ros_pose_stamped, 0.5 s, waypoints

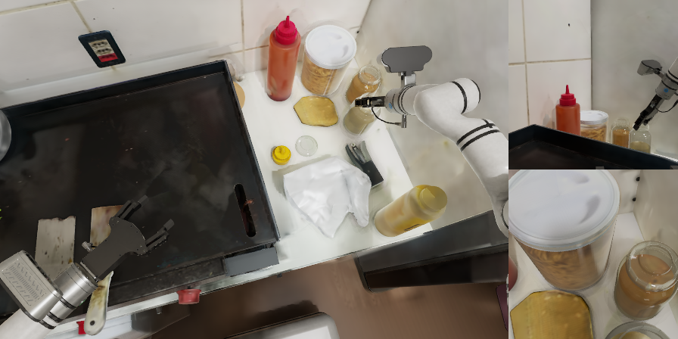R 601 -379 145, 51 -9 -85, -18 -98 0, 59. L 414 179 299, 53 -83 -15, -84 -54 0, 62. Camera 233 45 893, 34 -10 -94, -27 -96 0
right_pose: {position: {x: 0.6015, y: -0.3793, z: 0.1447}, orientation: {x: 0.959, y: -0.086, z: 0.268, w: 0.024}}
right_gripper: {position: 0.0587}
left_pose: {position: {x: 0.4137, y: 0.1788, z: 0.2995}, orientation: {x: 0.667, y: -0.364, z: 0.571, w: 0.312}}
left_gripper: {position: 0.0620}

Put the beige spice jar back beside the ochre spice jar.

right_pose: {position: {x: 0.6009, y: -0.3771, z: 0.1264}, orientation: {x: 0.959, y: -0.089, z: 0.268, w: 0.024}}
right_gripper: {position: 0.0620}
left_gripper: {position: 0.0618}
